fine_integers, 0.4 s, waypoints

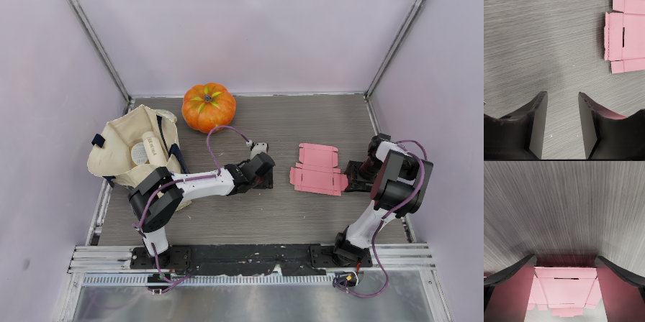R 277 -390 13, -1 0 -100, -99 16 1, 68. L 262 -64 74, 56 -39 -73, -21 -92 33, 37. Camera -168 12 962, 50 1 -87, -1 -100 -2
27664,-39046,1303,20321,-23860,-184,6827,26185,-6411,7412,26068,-1356,8759,3708

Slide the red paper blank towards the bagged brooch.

27795,-39023,1529,20335,-23897,-215,6700,26178,-6387,7410,26063,-1354,8762,3589
